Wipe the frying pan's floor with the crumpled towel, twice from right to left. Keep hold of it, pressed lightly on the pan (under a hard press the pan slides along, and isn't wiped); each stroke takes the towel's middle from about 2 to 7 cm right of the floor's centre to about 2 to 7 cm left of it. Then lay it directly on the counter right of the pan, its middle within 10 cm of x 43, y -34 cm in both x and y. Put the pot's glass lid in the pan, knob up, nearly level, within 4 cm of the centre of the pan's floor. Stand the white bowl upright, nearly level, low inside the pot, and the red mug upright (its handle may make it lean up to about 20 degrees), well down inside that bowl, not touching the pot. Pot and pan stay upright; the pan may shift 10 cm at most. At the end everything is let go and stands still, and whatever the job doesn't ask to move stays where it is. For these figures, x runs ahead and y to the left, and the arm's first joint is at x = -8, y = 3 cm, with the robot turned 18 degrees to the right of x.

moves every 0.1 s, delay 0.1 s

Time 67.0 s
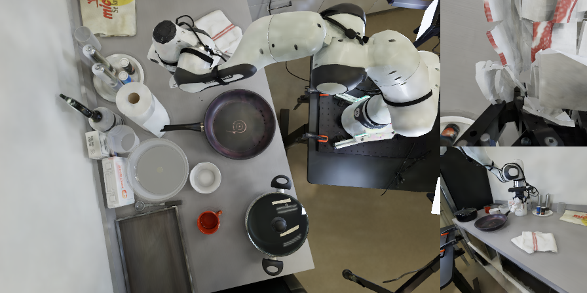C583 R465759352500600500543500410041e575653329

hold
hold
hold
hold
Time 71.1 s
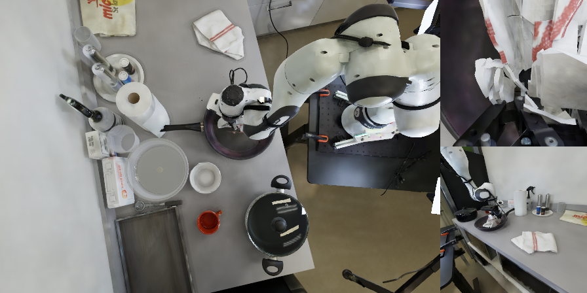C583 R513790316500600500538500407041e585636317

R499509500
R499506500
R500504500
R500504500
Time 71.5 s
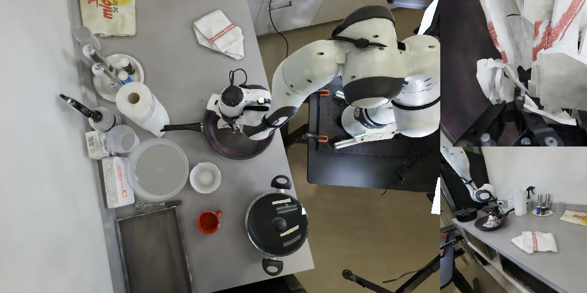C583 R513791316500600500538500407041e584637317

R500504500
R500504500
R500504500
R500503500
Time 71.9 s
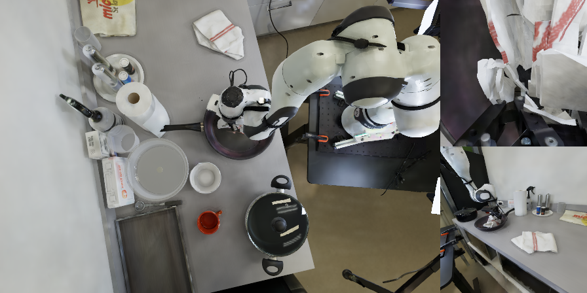C583 R513791316500600500538500407040e584637317

R500503500
R500503501
R500502501
R501502501
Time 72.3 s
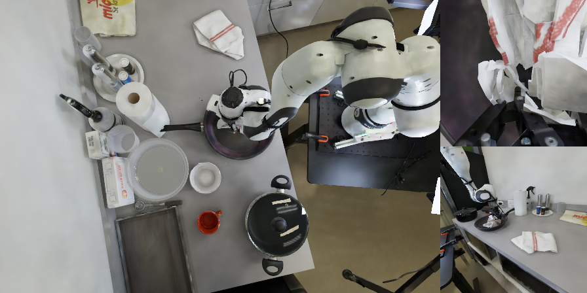C583 R513792316500600501538501407040e583637316

R501502501
R501502501
R501502501
R501500501
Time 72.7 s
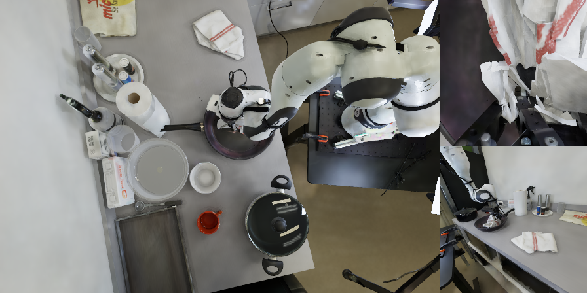C583 R512792316499600501538501407040e583637316

R501498501
R503497495
R505497488
R508497474
R512497460
R515496455
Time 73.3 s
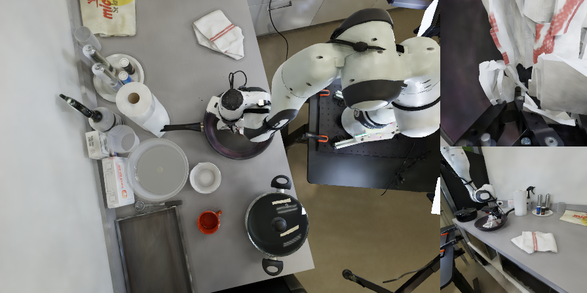C583 R512792313499600501538501407040e583637315

R518496451
R521496450
R521495456
R520494465
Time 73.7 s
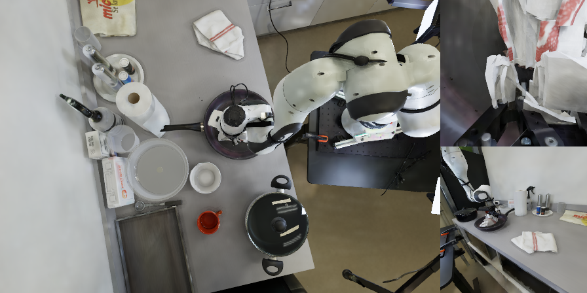C583 R514792300499600501538501408037e584637308

R520493473499501498464
R517493484499502498466
R515493492499502499467
R511492503499501499467
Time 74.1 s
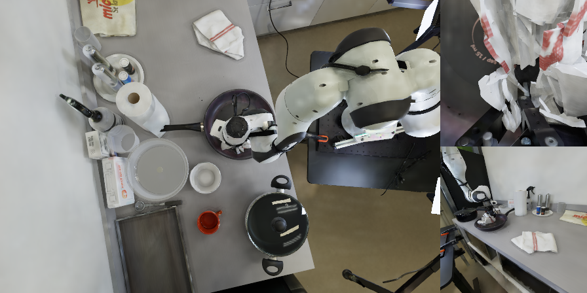C583 R516792292499600501538501408034e584637305

R509492511
R505491525
R502491539
R499491547
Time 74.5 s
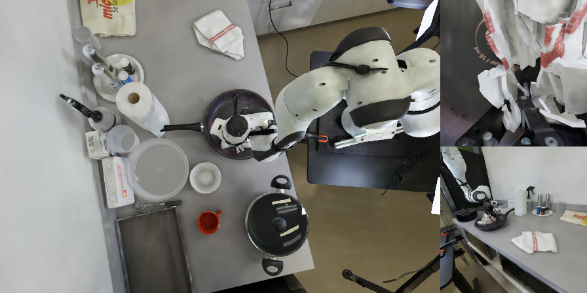C583 R515792294499600501537501407033e584637306

R497491552
R496491551
R494491546
R495493535
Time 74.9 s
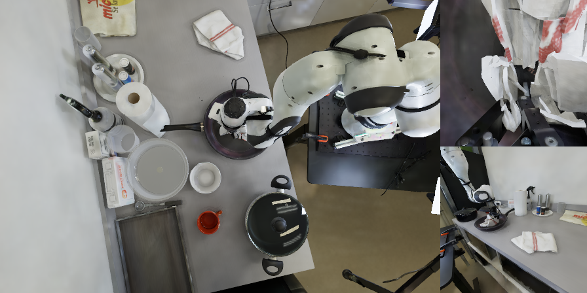C583 R514792310499600501535502406033e583637312

R496495526499498498490
R498496513498498498490
R501497505498498497490
R504497494498497497490
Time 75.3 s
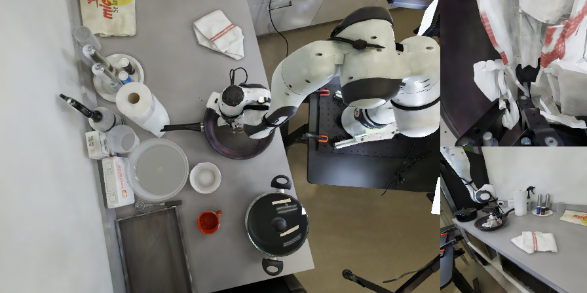C583 R511792318498600502535502406033e583638316

R507496485498497497490
R510496471498498497490
R514495458498498497490
R517495452499499497490
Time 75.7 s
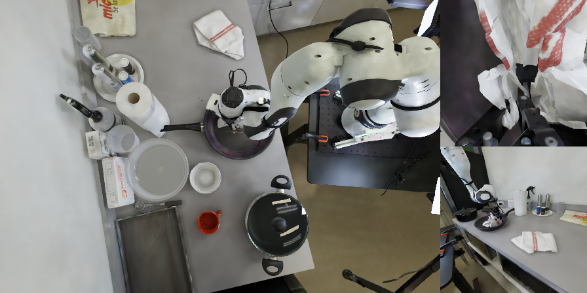C583 R511792316498600501536502407033e583638315

R519495451
R520495456
R520495464
R519495472
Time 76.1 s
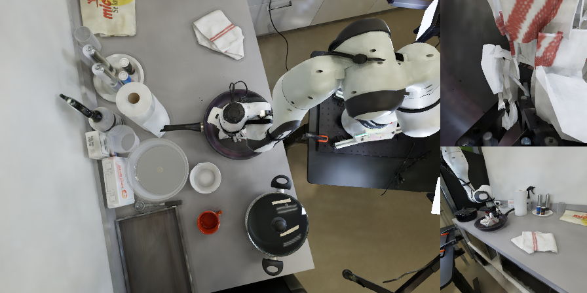C583 R513792303498600501538502408033e583638310

R518496477e507492492
R519496474
R518497478
R517497482
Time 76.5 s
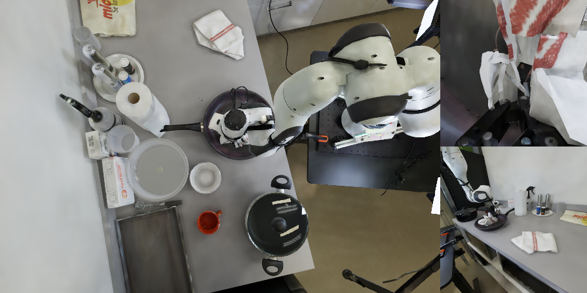C583 R514792298499600501538502407033e584637307

R516499485
R515498486
R516497485
R515497486
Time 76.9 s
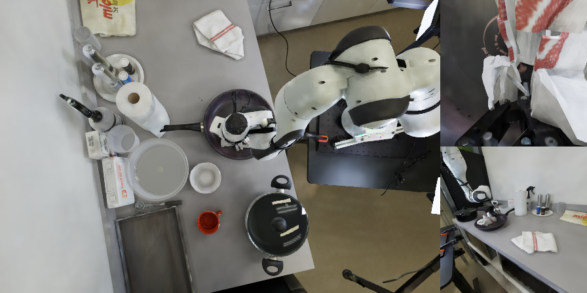C583 R515792295499600501537502407033e584637305

R515497488
R514496491
R513496493
R513496494
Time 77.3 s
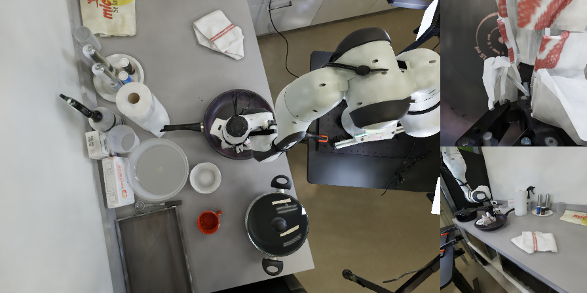C583 R516792293499600501537502407033e584637305

R500500500500500500490
hold
hold
hold
hold
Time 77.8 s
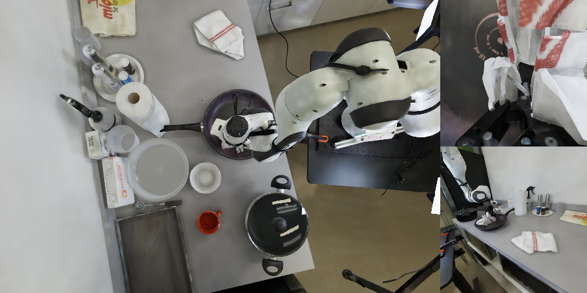C583 R516792293499600501537502407033e584637305

hold
hold
hold
hold
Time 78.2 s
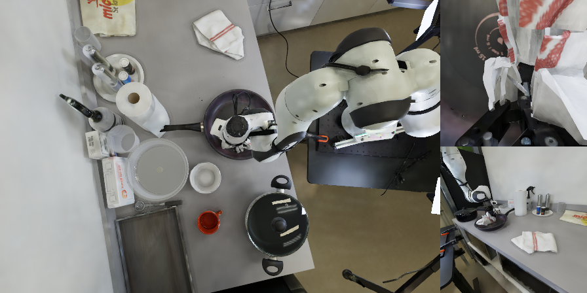C583 R516792293499600501537502407033e584637305

hold
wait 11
R497482506500501500490
R495463511500502500490
R492443518500503500490
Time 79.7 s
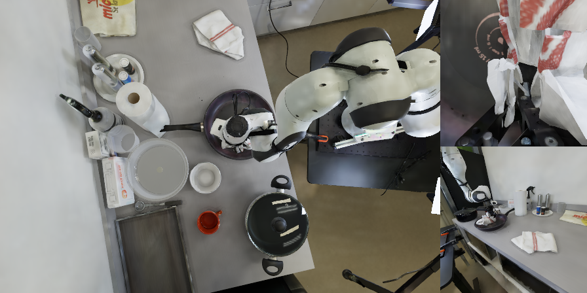C583 R515792293499600502537502407033e585636305

R493426522500504499490
R493418528499504498490
R494418532499504498490
R494432536499503498490
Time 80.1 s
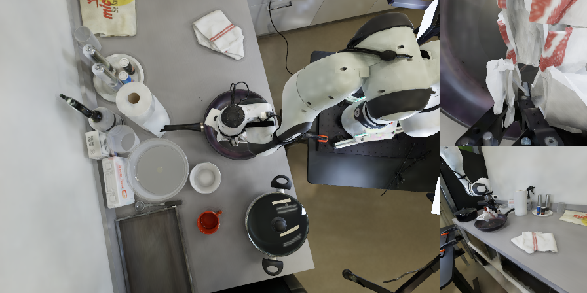C583 R510776300498600502533503406033e591629309

R494448537498503498490
R493462536498502498490
R490475536497502498490
R487482537497502498490
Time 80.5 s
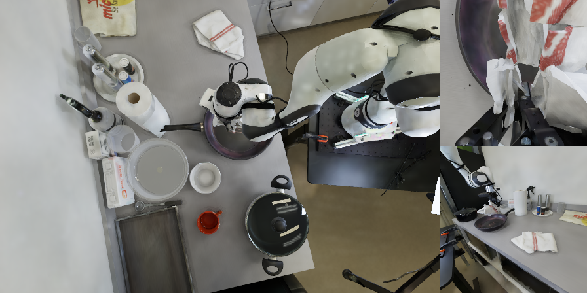C583 R507762313498600504529504405033e598623313

R485485537497502498490
R483489538497502498490
R481492537496502498490
R480494537496502498490
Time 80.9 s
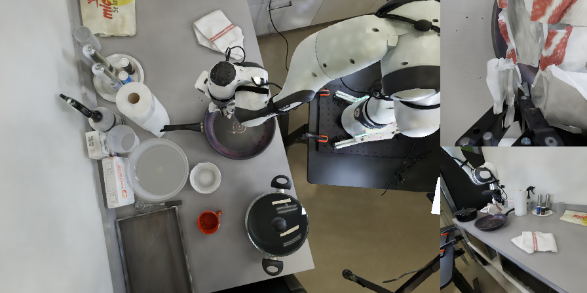C583 R503759325498600504527504404033e598623317

R478495537496502498490
R478495537496502498490
R477495536496502498490
R477497537496502499490
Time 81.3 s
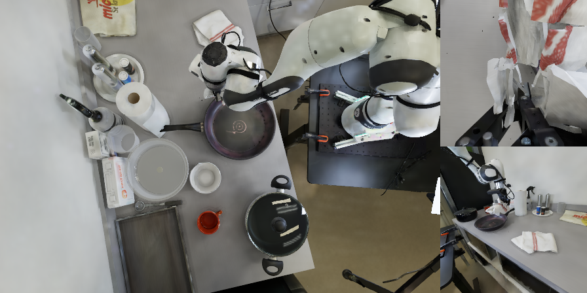C583 R498758340499600504524504403033e594627321

R476498537496502499490
R476499536496502499490
R478511530496501499490
R480523524496501499490
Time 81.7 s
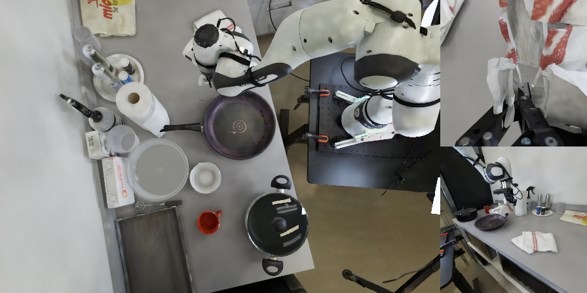C583 R493759354499600504521504402033e590631325

R483531518495500499490
R486539509495500499490
R488542502496500500490
R488543497496500501490
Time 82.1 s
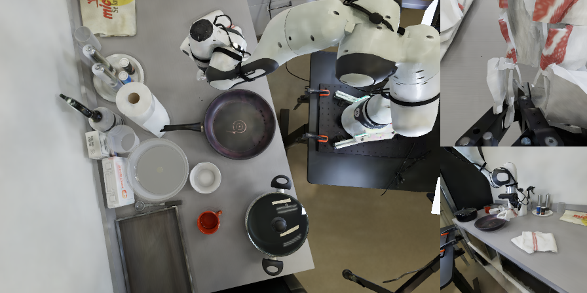C583 R491769361502600503520503402033e584639329

R488544494497499502490
R489545494496499502490
R489544494496499502490
R489536494496500502490
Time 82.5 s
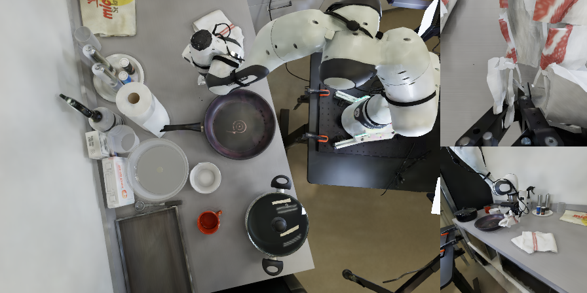C583 R491783361503600503520503402033e578647330

R488528495496500503490
R488514495496500503490
R488504495496500503490
R490497495496500503540
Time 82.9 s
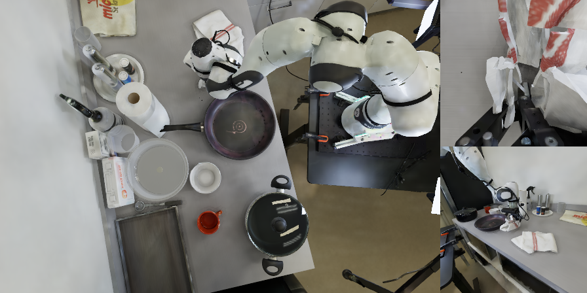C583 R490793361503600503520503402033e575654331

R491496495496500502540
R492496495496500502540
R493496494496500502540
R494497495497500502537
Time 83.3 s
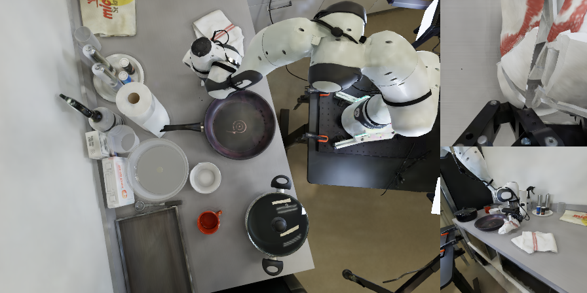C583 R489793361501600502520502402056e575654331

R497498497498500501528
R499499498499500500519
R500500499500500500509
hold
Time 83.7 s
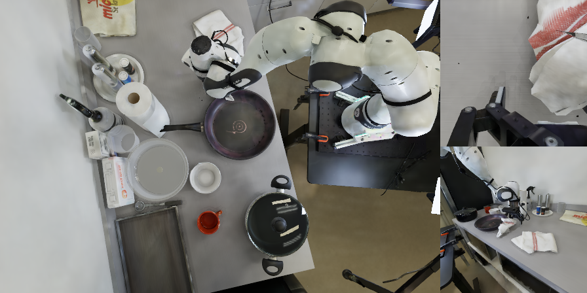C583 R488792360500600500520500402088e575654332

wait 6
R501481500
R501461500
R501440500
R504424499
R509416499
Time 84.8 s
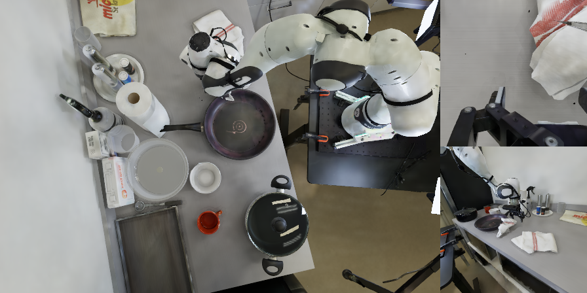C583 R485785360498600500520500402088e577651331

R513415498
R517433498
R519453499501500497500
R519475499501500497500
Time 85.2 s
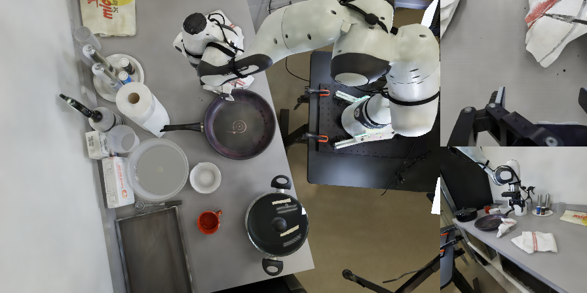C583 R483762360498600499520499402088e583640330

R517490500502500497500
R515497501502500497500
R514498501502500497500
R512497501502500498500
